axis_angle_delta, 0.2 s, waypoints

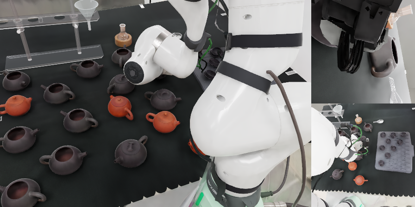R 596 -34 53, 75 -29 -59, 37 93 1, 67, tips -11 -85 261, -13 10 267, -38 -48 187, -55 -49 184, -73 -50 175. Camera -247 307 724, 66 -27 -70, -35 -94 4

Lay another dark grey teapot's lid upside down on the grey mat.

gripper: 3.4; thumb: -0.1 0.3 0.0; index: -0.1 -0.4 0.0
